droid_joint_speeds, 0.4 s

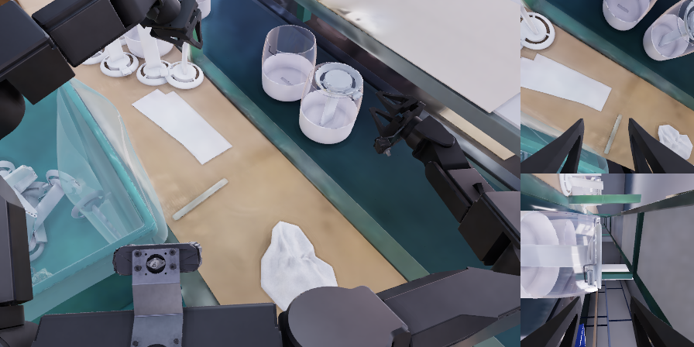R joints -62 70 76 -74 5 -17 -33, 550 -427 176, 81 59 5, -5 -2 100, 49. L joints 110 -11 -93 59 114 23 -74, 598 -5 315, 27 -33 -90, -45 -87 19, 44. Camera -88 -90 778, 59 -6 -80, -7 -100 3

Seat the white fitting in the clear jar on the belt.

[0.01, 0.00, -0.01, 0.00, 0.00, 0.00, 0.00, 0.50, 0.00, 0.00, 0.00, 0.00, 0.00, 0.00, 0.00, 0.55]
